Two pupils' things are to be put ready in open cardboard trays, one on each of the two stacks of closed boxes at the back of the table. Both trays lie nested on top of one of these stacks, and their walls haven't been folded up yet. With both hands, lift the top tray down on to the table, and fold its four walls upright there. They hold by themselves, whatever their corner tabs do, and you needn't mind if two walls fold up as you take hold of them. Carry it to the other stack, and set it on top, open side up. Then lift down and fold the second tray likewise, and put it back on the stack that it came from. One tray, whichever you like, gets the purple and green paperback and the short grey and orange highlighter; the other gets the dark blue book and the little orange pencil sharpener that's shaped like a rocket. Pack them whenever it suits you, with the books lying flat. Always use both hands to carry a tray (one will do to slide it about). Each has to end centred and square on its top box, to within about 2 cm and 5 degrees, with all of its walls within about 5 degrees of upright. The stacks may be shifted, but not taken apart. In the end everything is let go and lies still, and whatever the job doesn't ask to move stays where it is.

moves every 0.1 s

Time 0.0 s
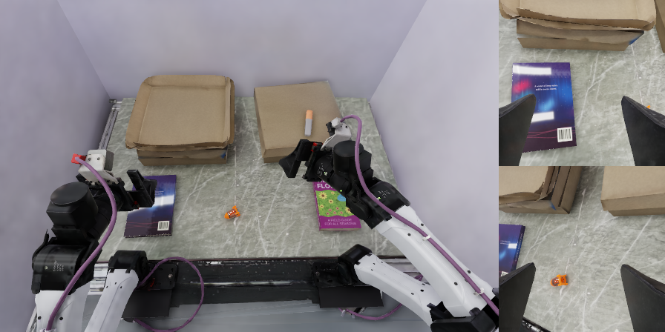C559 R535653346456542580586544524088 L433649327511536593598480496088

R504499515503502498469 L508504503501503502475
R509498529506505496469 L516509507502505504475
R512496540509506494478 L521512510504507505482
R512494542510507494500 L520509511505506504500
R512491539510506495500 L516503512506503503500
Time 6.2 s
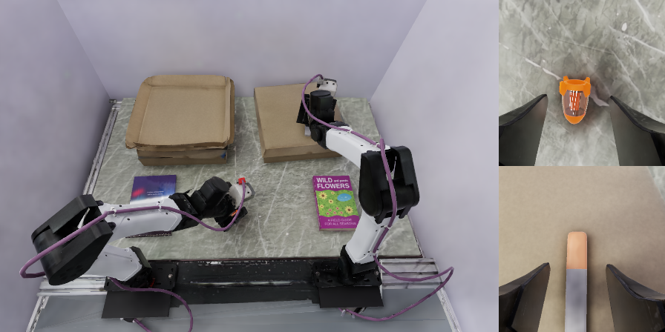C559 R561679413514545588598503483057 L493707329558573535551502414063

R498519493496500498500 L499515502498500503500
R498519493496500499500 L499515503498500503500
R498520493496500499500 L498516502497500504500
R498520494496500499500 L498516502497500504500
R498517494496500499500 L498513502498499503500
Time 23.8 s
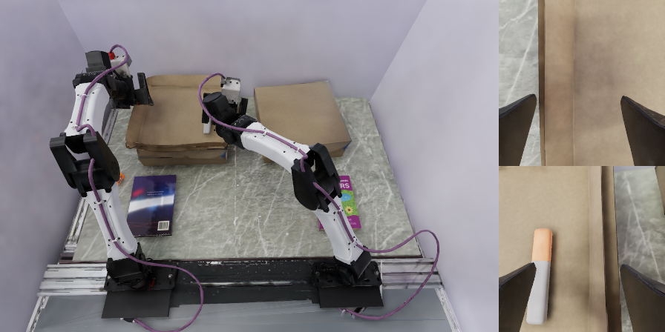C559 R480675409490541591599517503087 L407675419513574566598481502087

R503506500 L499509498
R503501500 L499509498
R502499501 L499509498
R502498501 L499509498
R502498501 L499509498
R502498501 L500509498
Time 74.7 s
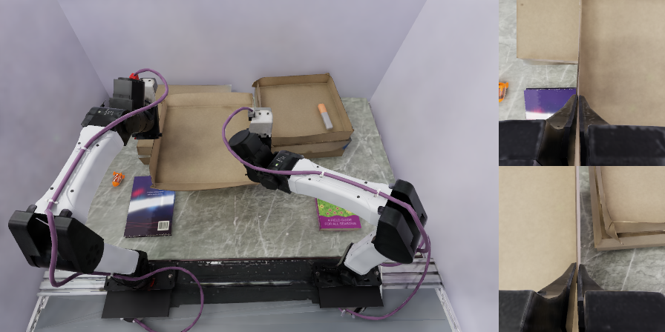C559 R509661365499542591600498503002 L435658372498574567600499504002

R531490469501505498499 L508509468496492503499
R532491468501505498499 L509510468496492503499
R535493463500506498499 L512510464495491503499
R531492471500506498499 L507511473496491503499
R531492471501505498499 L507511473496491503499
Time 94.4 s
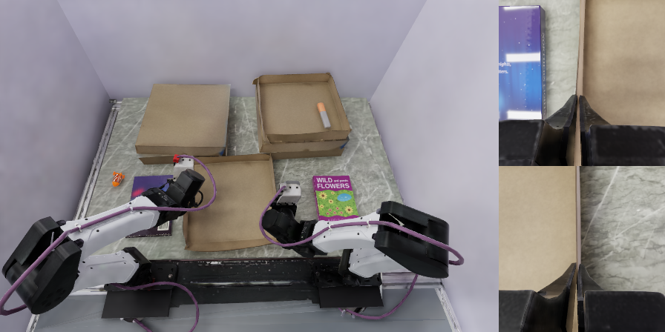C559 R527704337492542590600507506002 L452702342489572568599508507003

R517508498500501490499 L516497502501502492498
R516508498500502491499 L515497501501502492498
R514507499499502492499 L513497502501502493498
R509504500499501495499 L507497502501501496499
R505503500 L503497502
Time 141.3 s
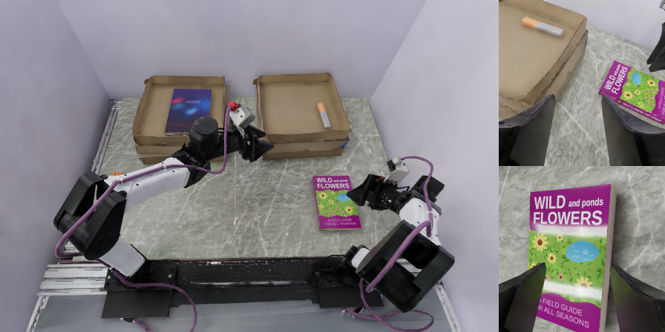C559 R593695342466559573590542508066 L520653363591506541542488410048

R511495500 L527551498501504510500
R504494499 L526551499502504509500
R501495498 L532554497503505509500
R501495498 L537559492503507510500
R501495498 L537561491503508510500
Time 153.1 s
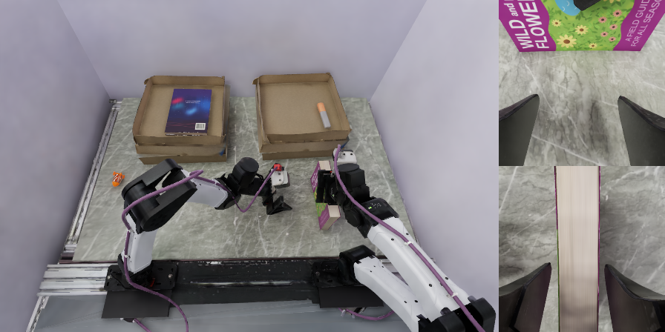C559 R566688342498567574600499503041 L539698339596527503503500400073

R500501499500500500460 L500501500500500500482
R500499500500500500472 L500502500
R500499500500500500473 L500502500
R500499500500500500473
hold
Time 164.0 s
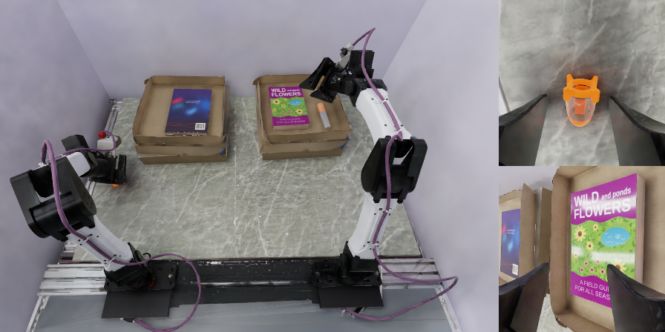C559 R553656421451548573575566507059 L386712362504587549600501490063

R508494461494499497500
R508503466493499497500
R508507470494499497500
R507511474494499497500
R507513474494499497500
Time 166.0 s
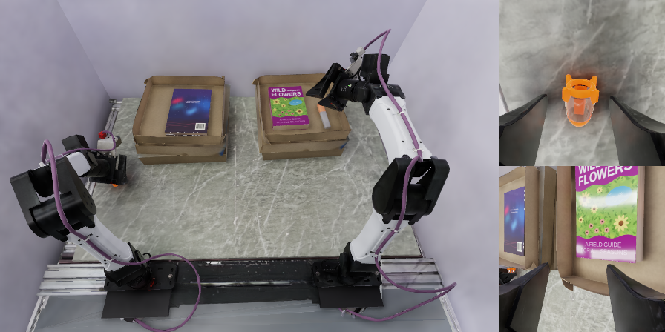C559 R555650406452552571577564505059 L386712362505587549600500490063

hold
hold
hold
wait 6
L499500500500500500460
L499500500500500500460
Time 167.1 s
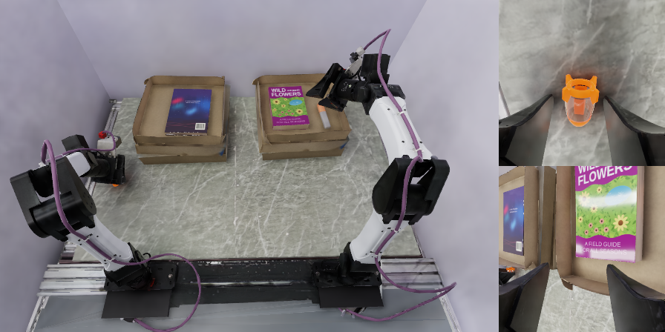C559 R556650405452552571577564505059 L386712362505587549600500490040

L500500500500500500460
L500500500500500500485
L500500500500500500486
L500500500500500500486
L504486492500498500490
L508472485500496501490
L512454490501495501490
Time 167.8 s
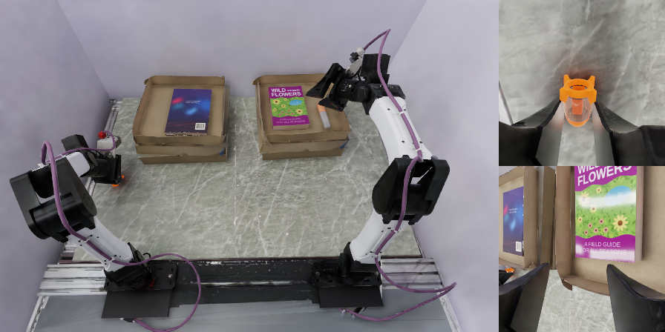C559 R556650406452552571577564505059 L387710361504587549600500491027

L514439499502495501490
L515432511501495500490
L515430523500496499490
L515430524499496499490
L517434520498496498490
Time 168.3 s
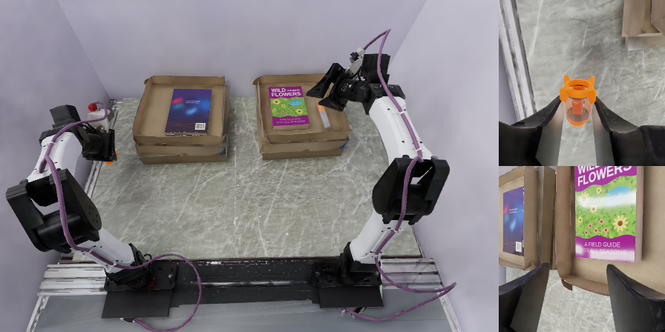C559 R556650406452552571577564505059 L390683371500584555600504494027

L516440519497494498490
L515446520496494497490
L516450528498492498490
L516452535501492499490
L519465534503493499490
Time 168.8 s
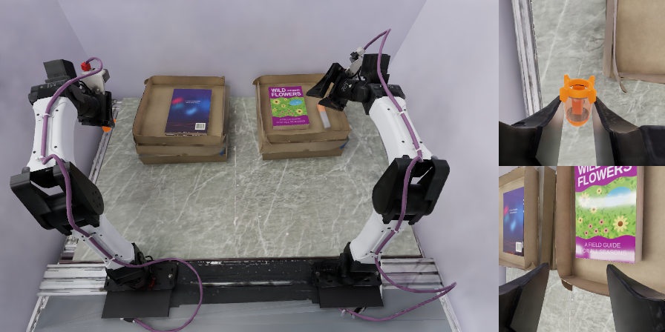C559 R556650406453552571577564505059 L395660386498580559600504498027

L520478531504494499490
L519487527504495500490
L517488530505495500490
L521492533507496501490
L527496533508497500490
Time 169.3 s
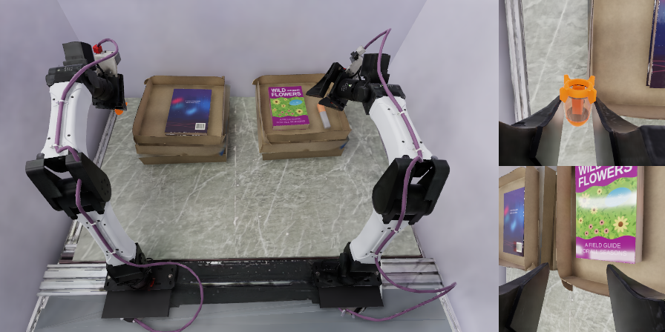C559 R556650406453552571577564505059 L403657398497578563600503501027

L528500530509497500490
L526509518506498500490
L522520505501498500490
L520531493496499500490
L520529487495499500490
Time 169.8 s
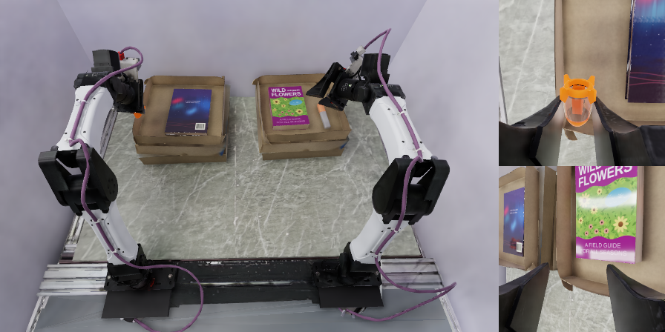C559 R556650406453552571577564505059 L413667401499580561600502499027

L516525490496500500490
L512521494497499500490
L506516497498499500490
L503515500498498500490
L501518500497498500490
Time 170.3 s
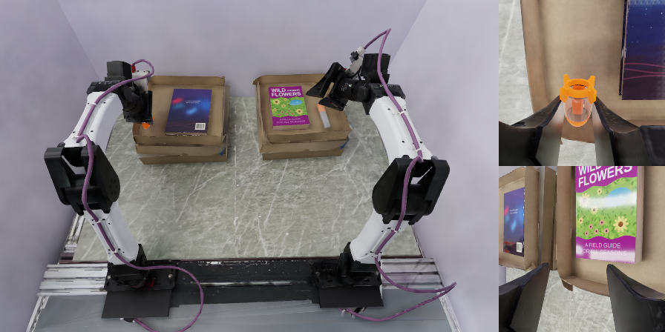C559 R556650406453552571577564505059 L417675399501584555600501498027

L501520500496499500490
L501521500496499501490
L501519499496499501490
L501516499497499501490
L500514499
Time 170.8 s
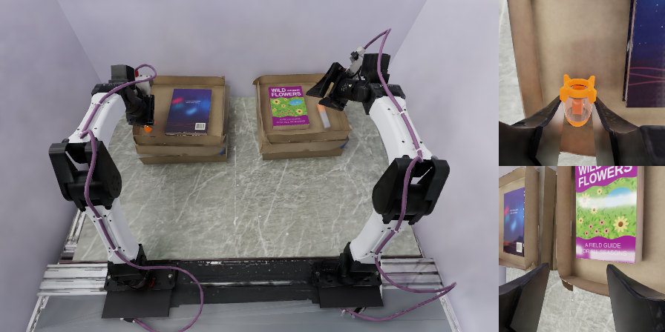C559 R556650406453552571577564505059 L417681399501586551600500498027

L501514499497499501490
L500515499497499501490
L500512500
L501508499
L500504499
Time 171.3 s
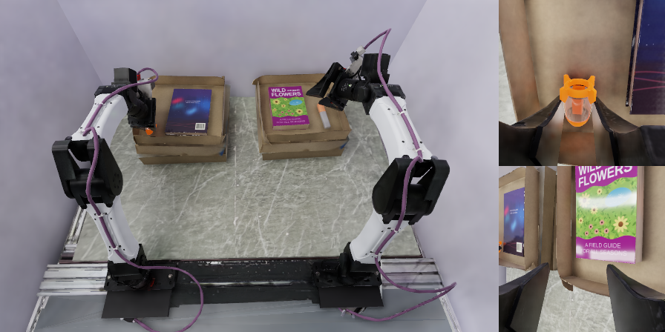C559 R556650406453552571577564505059 L417684399501587549600500498027

hold
hold
hold
L501502499
hold
hold
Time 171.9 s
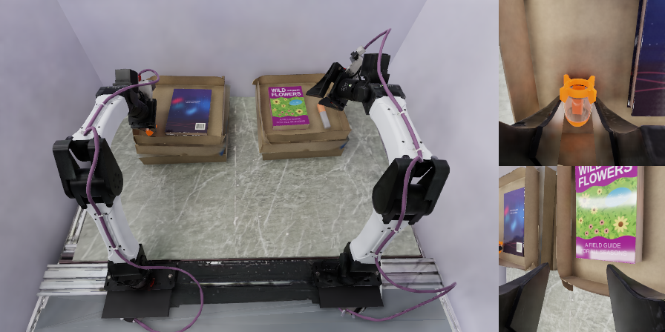C559 R556650406453552571577564505059 L417685399500588548600501499027

hold
L500497500
L499497500
L500498500
L500496501501500500520
L499495501502500500520
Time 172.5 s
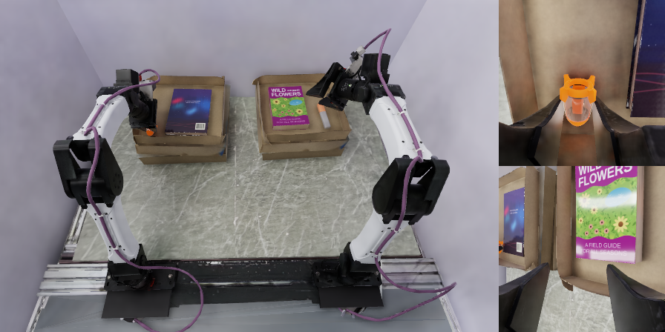C559 R556650406453552571577564505059 L417685399500587549600501499036

L499480501506500500517
L499465500509500501500
L500451496511500501500
L500439493514500501500
L501440482511500501500
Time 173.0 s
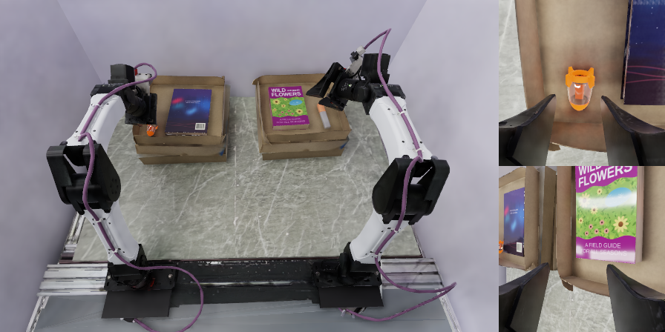C559 R556650406453552571577564505059 L417675399499583556600502499046

L502448471507500501500
L502459463504500501500
L502466458502500500500
L502478469
L501486480
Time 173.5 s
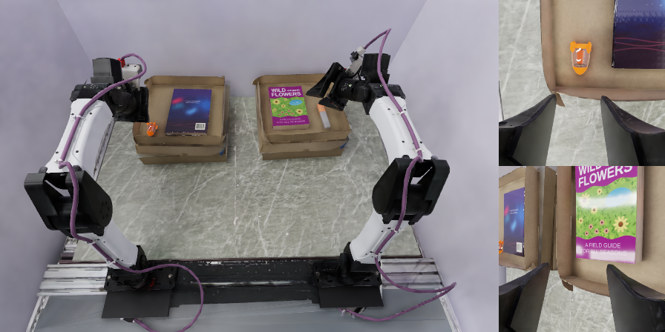C559 R556650406453552571577564505059 L418660389498577564600503500046

L500495490
L500502493
L501502493
L501502494
L500502495
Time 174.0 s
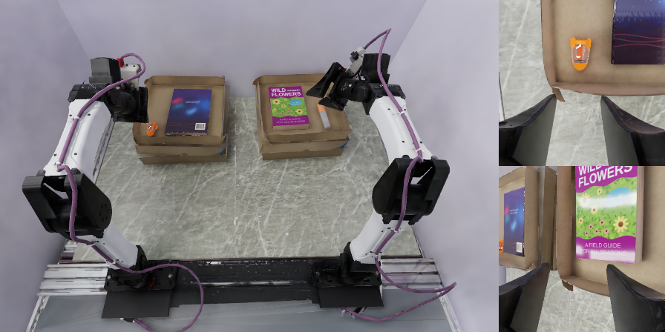C559 R556650406453552571577564505059 L418660388498578563600503500046

L500500496
L500499498
L501498499
L501498500
L501498500
L501498500
L500498501
L500497501
L500497501
L500497501
L500497501
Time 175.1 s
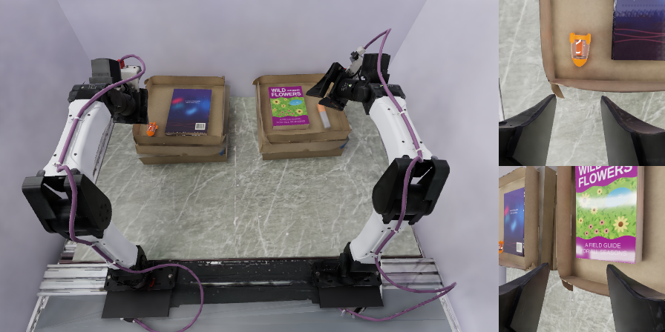C559 R556650406453552571577564505059 L418660387498579562600503500046

L500498501
hold
hold
hold
hold
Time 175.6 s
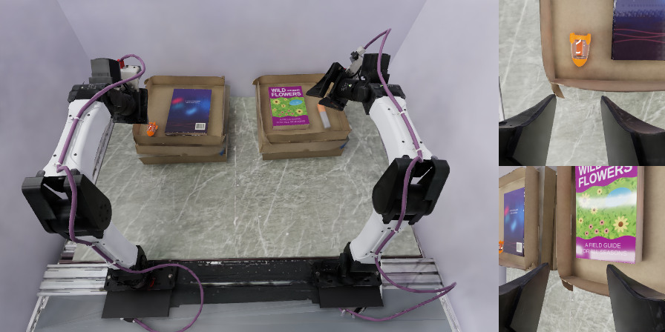C559 R556650406453552571577564505059 L418660386498579562600503500046

hold
hold
hold
hold
hold
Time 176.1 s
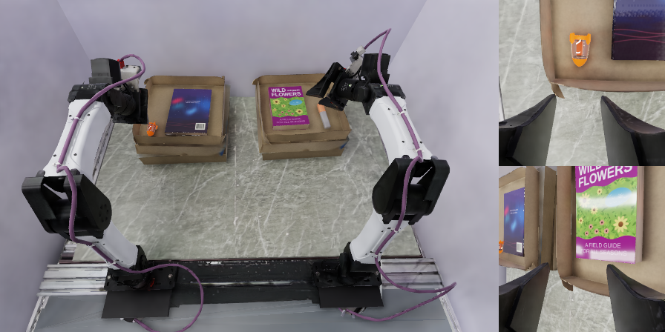C559 R556650406453552571577564505059 L418660386498579562600503500046

hold
hold
hold
hold
hold
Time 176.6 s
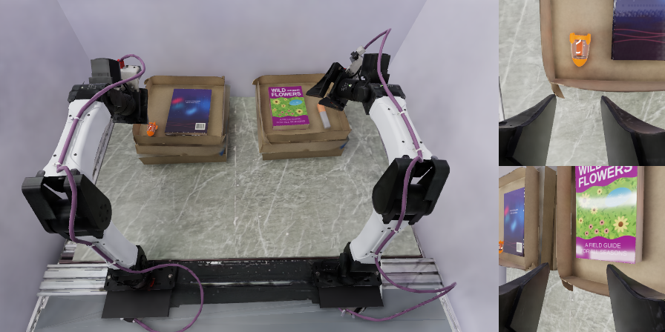C559 R556650406453552571577564505059 L418660386498579562600503500046

done
